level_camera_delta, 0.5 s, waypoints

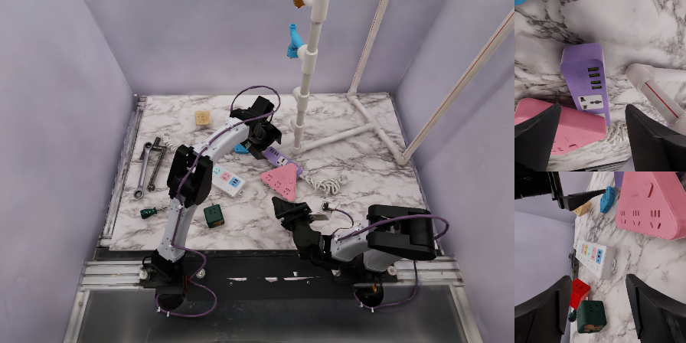R 79 849 368, -21 12 97, 42 91 -2, 57. L 48 865 594, 25 91 34, 68 -41 61, 68. Camera 952, 0 87 50, 100 0 0

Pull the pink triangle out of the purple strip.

R500500500500500500501 L510522487485493490499
